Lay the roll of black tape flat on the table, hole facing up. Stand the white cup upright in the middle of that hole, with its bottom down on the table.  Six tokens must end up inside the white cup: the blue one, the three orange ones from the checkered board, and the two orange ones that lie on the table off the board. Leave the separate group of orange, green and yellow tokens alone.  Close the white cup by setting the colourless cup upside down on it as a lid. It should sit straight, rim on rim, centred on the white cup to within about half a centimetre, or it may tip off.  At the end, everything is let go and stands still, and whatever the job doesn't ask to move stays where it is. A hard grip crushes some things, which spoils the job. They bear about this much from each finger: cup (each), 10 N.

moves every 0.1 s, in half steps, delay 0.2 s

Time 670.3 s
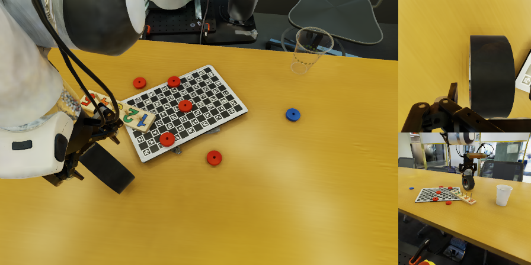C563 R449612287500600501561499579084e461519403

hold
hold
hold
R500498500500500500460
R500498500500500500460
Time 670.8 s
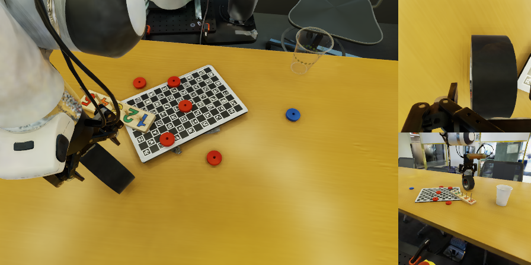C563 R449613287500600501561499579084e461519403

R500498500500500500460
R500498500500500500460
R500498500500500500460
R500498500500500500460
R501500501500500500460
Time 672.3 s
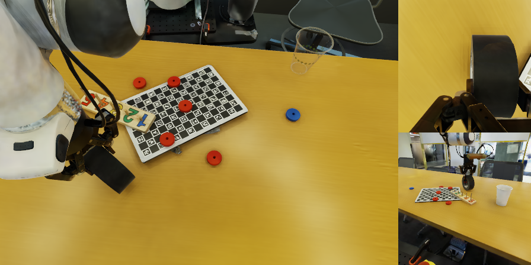C563 R449613287500600500562500579048e462518404

R461428527485552551490
R449424540481558556490
R435438552479562557490
R426452559479564557490
R420472559479564557490
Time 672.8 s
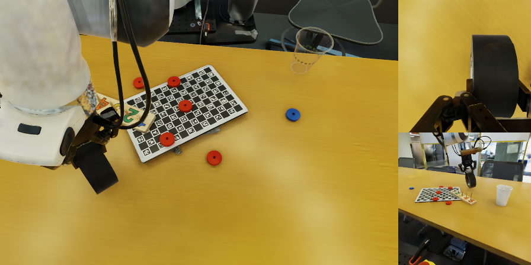C563 R444606288476597497577521561048e468514407

R420484557477562557490
R423494554475562559490
R425500551475562559490
R429508544477562560490
R432516538478562564490
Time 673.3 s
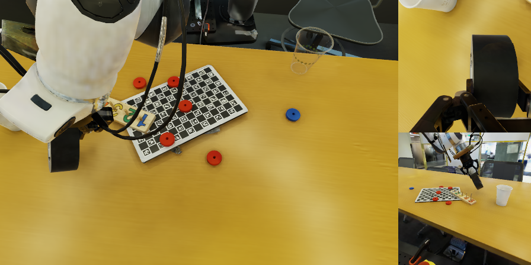C563 R429606299443582503581555522048e477511409

R446528523480556560490
R459536506482550557490
R474528490486534544490
R482520478490520534490
R488508475492512526490
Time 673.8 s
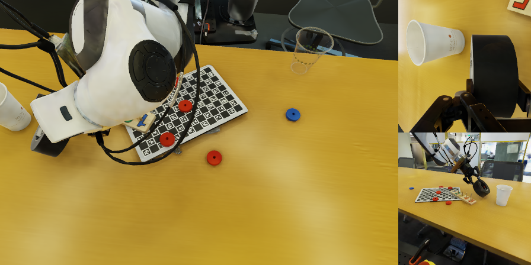C563 R421615308428567518567574494048e482517405

R485510481494508519490
R485508484495506514490
R485506486496504513490
R485506489496504513490
R487506491498504511490
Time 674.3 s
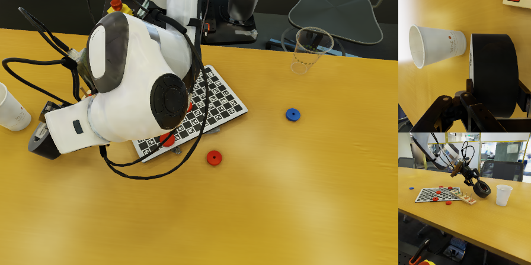C563 R421617306423561520560579489048e485524401

R487506491498504511536
R487506491498504511536
R487506491498504511536
R490502488496504510528
R492492488496502510519
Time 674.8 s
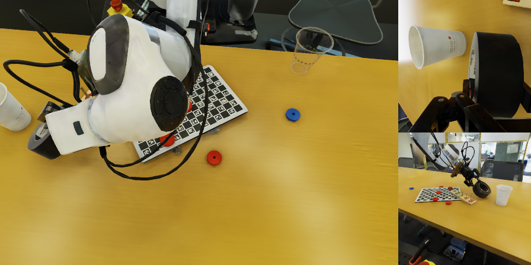C563 R421619307423561520560579489060e485524401

R495486487497502509510
R500482492
R501484499
R501490501
R502496504
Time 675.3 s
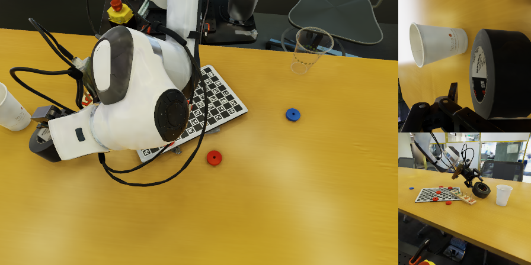C563 R419619305421557520556582486084e485528399

R503500506
R503502506
R503502506
R503502506
R504506504
R506512503
R511524502
R516536501
R521544498
R524548495
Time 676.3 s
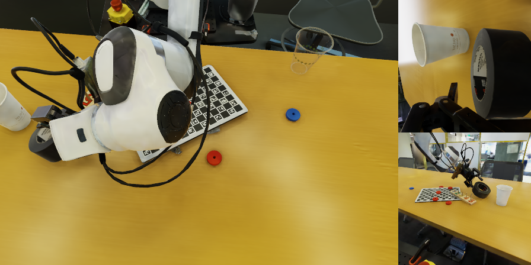C563 R420620305420557521555582487084e486529399

R531540490
R538530483
R550498478
R563470477
R567444478
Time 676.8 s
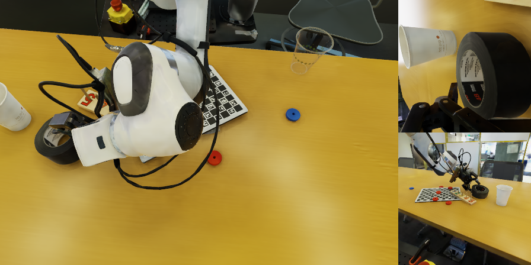C563 R425625304420556520554583488084e488531398

R569430479498502493500
R556442487500502492500
R544458494501500490500
R527480500505500488500
R517498505505500488500
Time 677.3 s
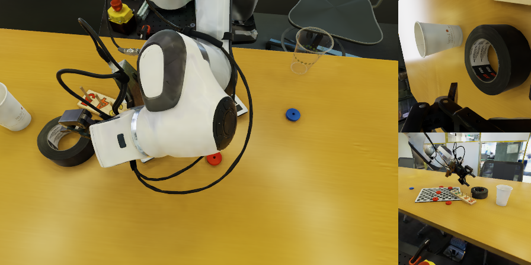C563 R435614300418554519552584485084e491531398

R512508505505500488500
R510512507505500488500
R510512507505500488500
R510512507505500488500
R507508504504500490500
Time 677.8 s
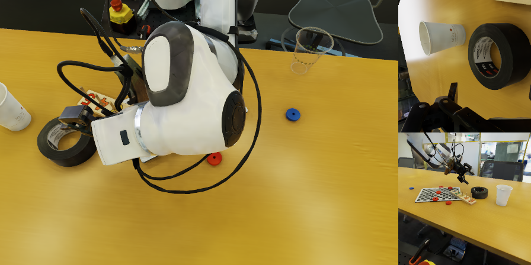C563 R436612300418554519552584485084e491530399

R506504503503500491500
hold
hold
hold
hold
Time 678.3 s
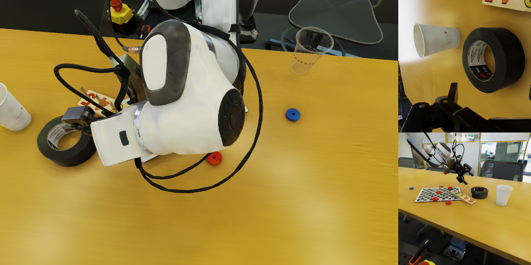C563 R438613301421557520556582487084e491530399

hold
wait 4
R496494502506498500500
R493484502511494497500
R475468507527486492500
R457452514541480489500
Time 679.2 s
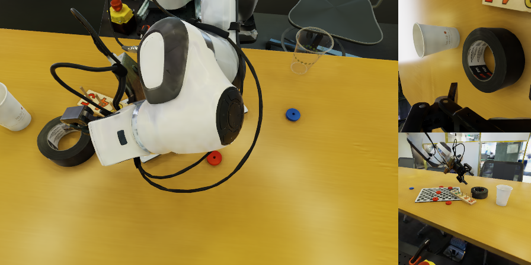C563 R438613301421558520557581489084e490529399

R433454522552476483500
R417460527559472481500
R406476530563470479500
R404488533564468481500
R405500535566466482500
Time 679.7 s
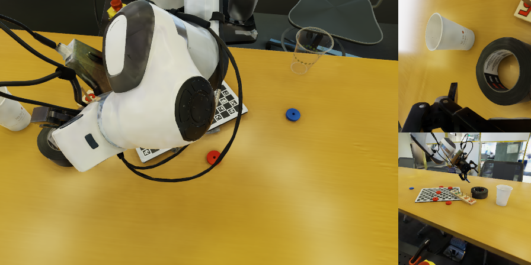C563 R426606304424560527565572522084e484527399

R406506533566464482500
R408512532565464484500
R408520532566464485500
R409530530566464485500
R410540529566464485500
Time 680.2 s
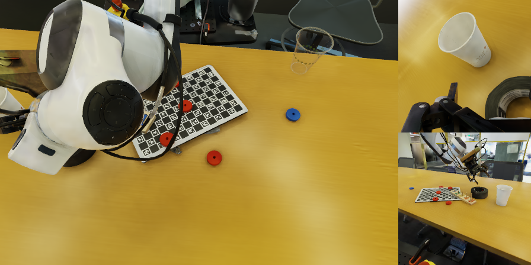C563 R408608311427559535566545561084e475527398

R419550526565466486500
R427556520560466488500
R445548509548472493500
R460540499537478496500
R476522488521484501500
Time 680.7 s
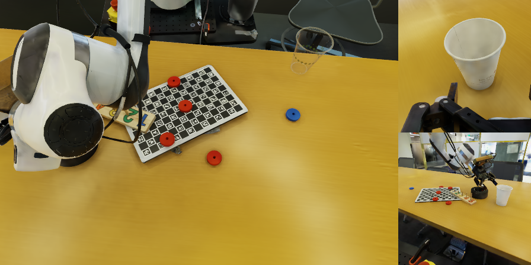C563 R395616317427554542556511582084e469530396

R485508484511490502500
R489500482506492505500
R489496482503494506500
R488496486502496507500
R487496488502496507500
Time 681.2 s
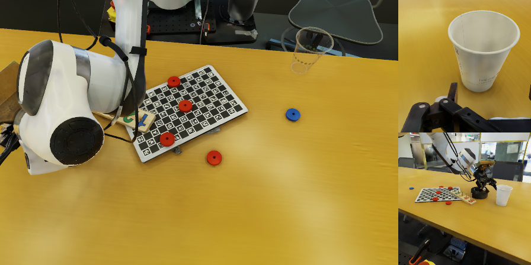C563 R393620318427552543550498587084e468534395

R490500490502498507500
R493502493
R496502496
hold
hold
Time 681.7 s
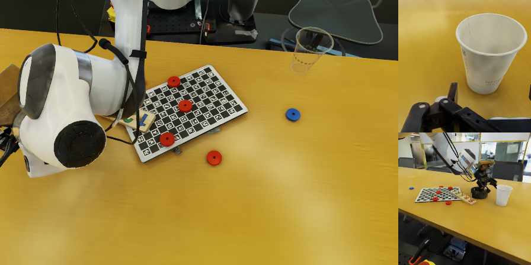C563 R391620317424550542548499588084e468535394

R501496501
R501496501
hold
hold
hold
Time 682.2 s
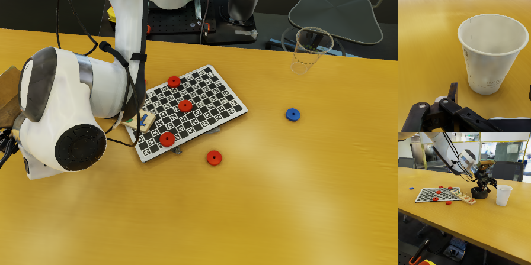C563 R391620316424549543549499587084e467537394

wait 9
R495500506
R486498509
R471496517
R458494521
R453494524
R451494523
R454496520
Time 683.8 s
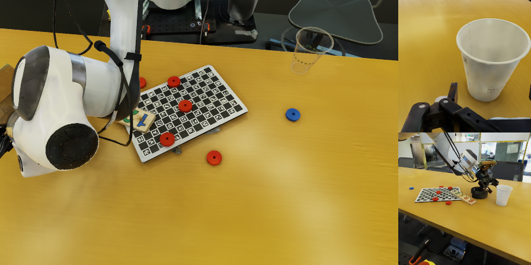C563 R387619319425549545551499586084e466536394

R457498517499494499500
R461500518499494499500
R465502517499494499500
R474502514499492499500
R479500511499492499500
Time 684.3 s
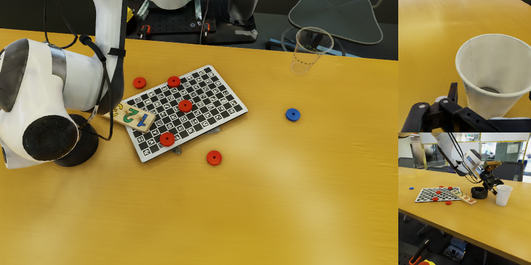C563 R379619323425549545551499586084e463534395

R486498506499494499500
R490496502497494500500
R491496497496494499500
R491496497496494499500
R491498497497494500500
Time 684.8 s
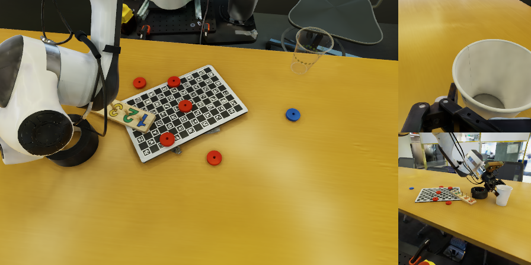C563 R378620325425549545551498586084e462532396

R491498497497494500500
R494498500
R497496500
R501496501
R503496500
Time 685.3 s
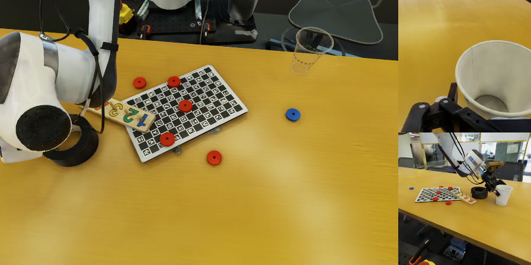C563 R376620324425550543549499587084e462531396

R504498498
hold
hold
hold
hold
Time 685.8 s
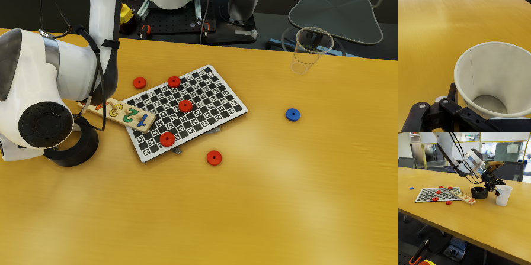C563 R377619324424550542548499588084e463530397

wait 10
R499502499500500500491
R499502499500500500491
R499502499500500500494
hold
hold
hold
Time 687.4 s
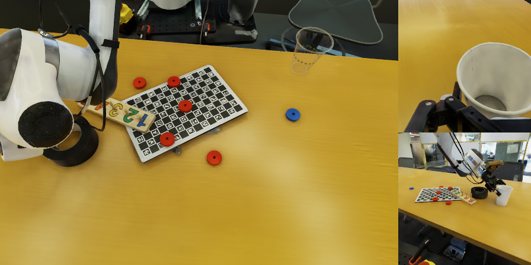C563 R377619324424549542548500588075e463530397

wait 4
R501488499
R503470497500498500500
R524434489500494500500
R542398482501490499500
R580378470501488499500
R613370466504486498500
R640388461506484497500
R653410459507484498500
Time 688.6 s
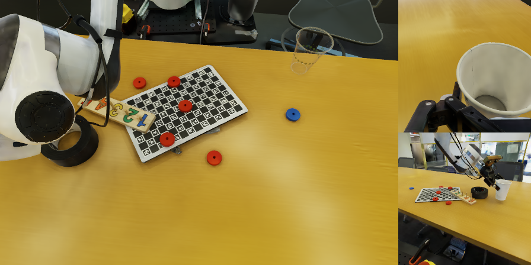C563 R384607318422550537544503590075e467526399

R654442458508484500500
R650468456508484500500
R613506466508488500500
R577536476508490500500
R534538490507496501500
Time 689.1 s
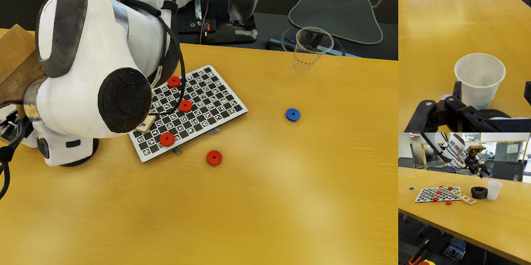C563 R413599308419551529534502594075e476523400

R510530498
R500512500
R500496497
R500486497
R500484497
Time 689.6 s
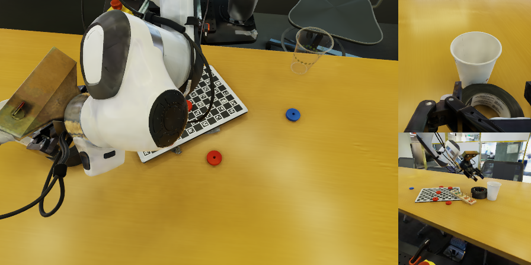C563 R417606307418550528532499595075e478526399

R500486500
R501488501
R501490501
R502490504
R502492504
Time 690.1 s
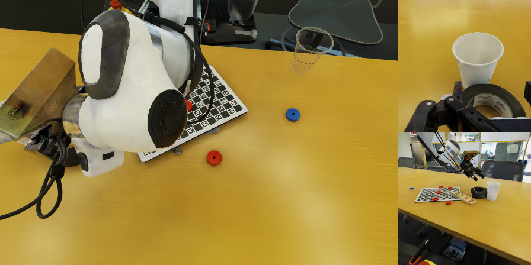C563 R417605306418550528533500595075e478526398

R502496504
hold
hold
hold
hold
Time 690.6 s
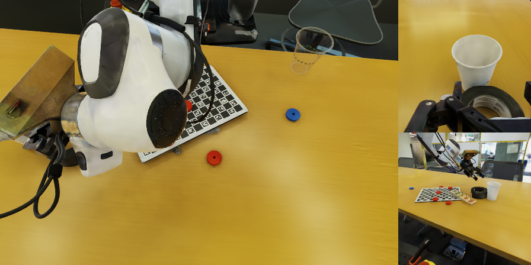C563 R417605307418550529533500594075e478527398

R497508500501498499509
R492514500501500499509
R479534499501500499506
R465554497
R459568494
R459576489
R465566484
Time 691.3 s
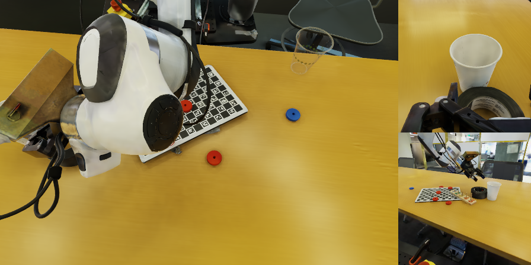C563 R414609308418549531534498594084e478528397

R477552481494496500500
R485532481494496500500
R491518481492498500500
R494510480492498500500
R492508482492498500500
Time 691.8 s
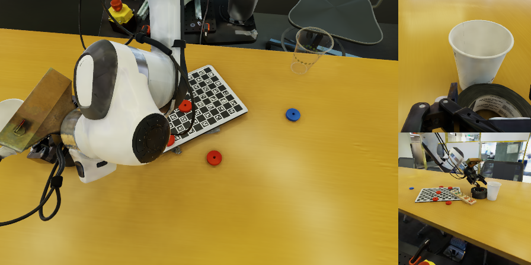C563 R411617309419549531534496594084e476532395

R491510483492498500500
R492512485493498502500
R492510488493498502500
R494508492
R494504495
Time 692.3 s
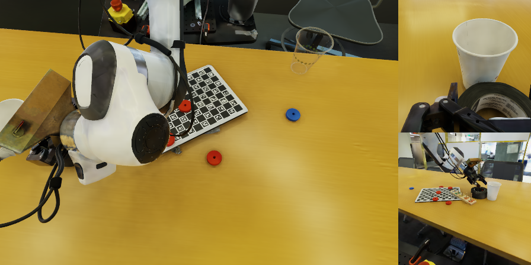C563 R410617307418550530533498594084e476533395

hold
hold
hold
hold
hold
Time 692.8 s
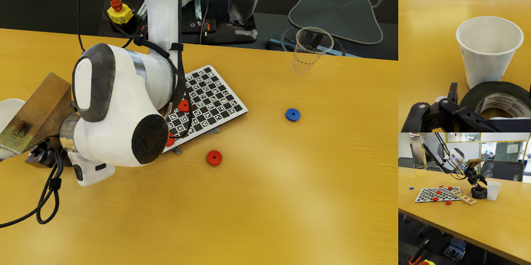C563 R409618306418549528533500595084e475533395

R494498503
R489500503
R472502507
R458504510
R450506516
R447508519
R453508522
R460508523
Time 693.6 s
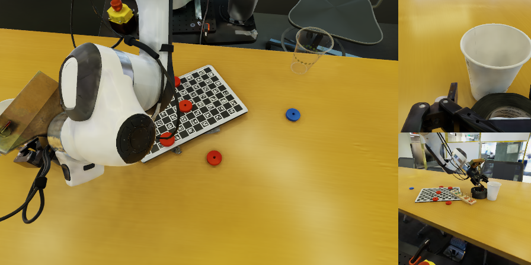C563 R402618307418549528533501594084e473533395

R465506522
R470504524
R474502525
R477502525
R482500525
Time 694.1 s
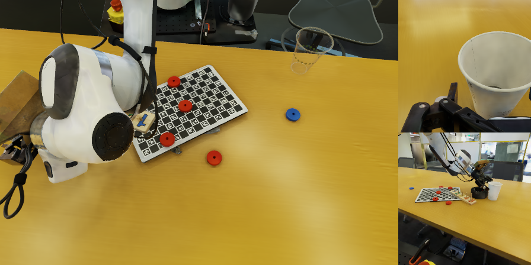C563 R394620308417549528533502594084e470533395

R490498523
R497494521
R502492518
R506492517
R506492517
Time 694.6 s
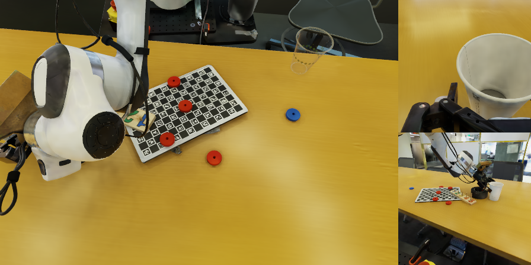C563 R391621310417548529533501594084e469533395

R506492517
R506492517
R506494514
R506498508
R506502503
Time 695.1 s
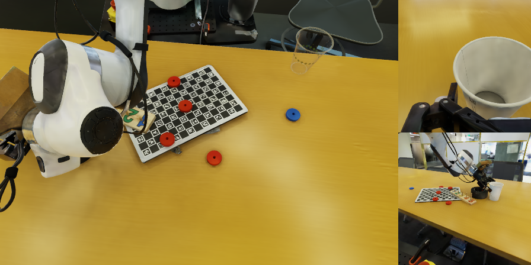C563 R391619311418549528533501594084e469531396

R504504498
R501504499
hold
R497500497
R497500497
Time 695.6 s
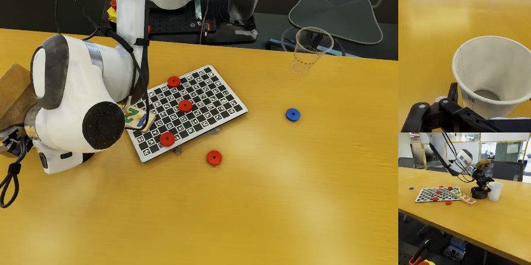C563 R392620312418550528533500595084e469529397

R497500497
R497500497
R497500497
R497500497
R497500497
R497500497
R497500497
R497500497
R497500497
R497500497
R497500497
R497500497
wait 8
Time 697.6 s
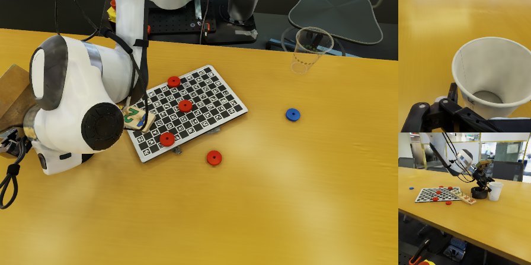C563 R392620312418550528532500595084e469530397

hold
R499500501
R496500502
R490500505
R485500505
R485500505
R486500503
R492502500
R496502499
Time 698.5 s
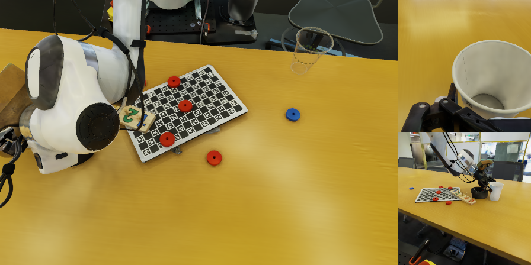C563 R390619312418549529533499594084e468530396

R498502496
R500502497
R500502497
R500502497
R500502497499498499491
R500502497499500499491
R500502500500500500494
R500504503
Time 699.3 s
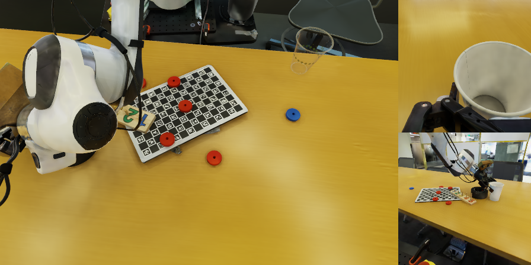C563 R389619312418549529533500595075e468530397

R500504503
R500504503
R500504503
R500504503
R501504501
R501504501
R501504501
R501504501
R501504501
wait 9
R501492501
R501480501
R501452501
R501424501
R507396501
R514372502
R544382500
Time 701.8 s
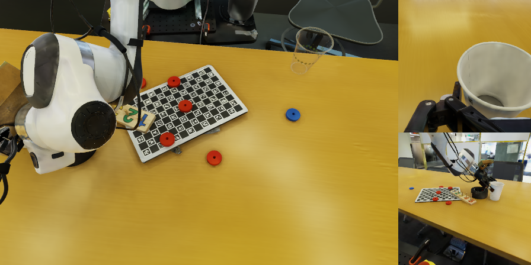C563 R389616311418550528532500595075e468528397

R575404496
R602434494
R616456490
R617468492
R613470490
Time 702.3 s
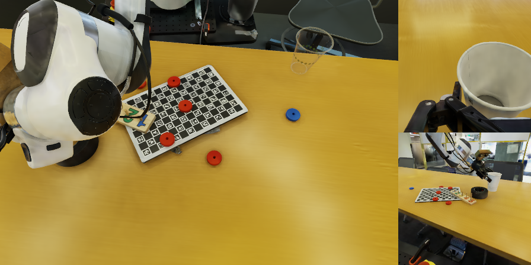C563 R399604309417549527531500595075e472524400

R590482491500506500500
R572496493499508501500
R544504497499508501500
R523506499497510503500
R511498502496510502500
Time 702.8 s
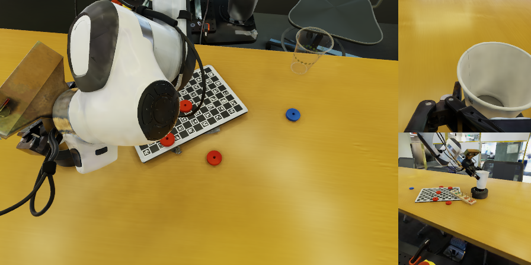C563 R415605306417550526529498596075e477525399

R509488503496510502500
R507480504496508502500
R507476504496508502500
R507476504496508502500
R507476504496508502500
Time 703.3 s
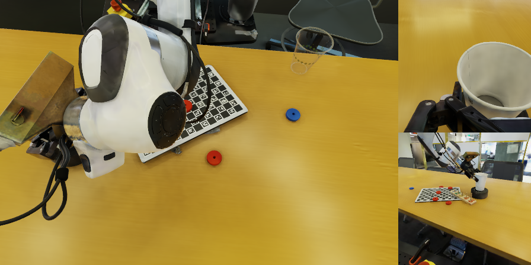C563 R416607306417550527529498596075e478527398

R507478504497506500500
R506486503
R504492504
R504496504
R503498503
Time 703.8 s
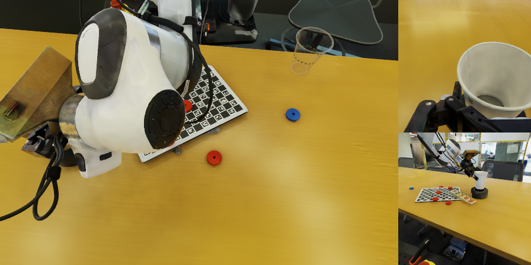C563 R416604306418550529533499595075e478527398

R503498503
hold
hold
hold
hold
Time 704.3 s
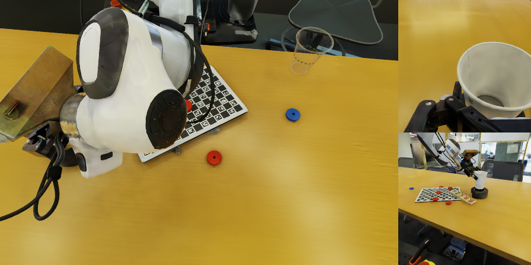C563 R417604306418550529533499595075e478527398

R499504504
R499508504
R499520507
R500530508
R500544508
R500554503
R500562497
R500566492
R500566489
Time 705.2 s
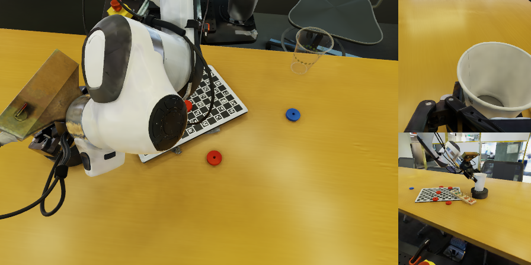C563 R417609309418549531534498594075e478528398

R500562489
R500552489
R497544489
R498534487
R498526487
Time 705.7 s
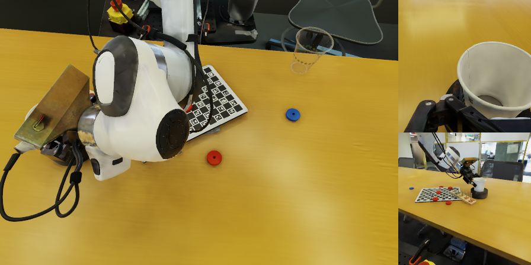C563 R417616309418548530534499594075e479531396

R498522487
R498522487
R498522487
R498522487
R497518489
R496514493
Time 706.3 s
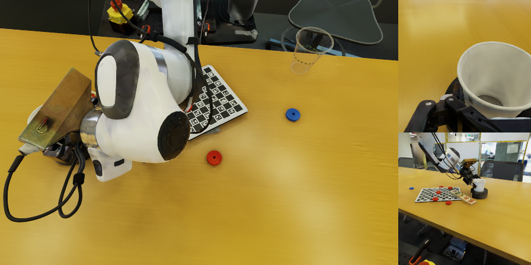C563 R418618309418549529533499594075e479531396

R496506496
R496504496
R497504497
R497504497
hold
